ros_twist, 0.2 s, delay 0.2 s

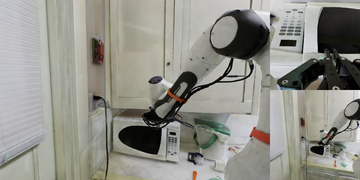R 611 -167 255, 36 -39 -84, 74 68 0, 9. Camera -64 418 568, 85 -52 -11, -52 -85 1

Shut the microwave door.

twist: {linear: {x: -0.088, y: 0.061, z: 0.129}, angular: {x: -0.01, y: 0.01, z: 0.00}}
gripper: {position: 0.062}
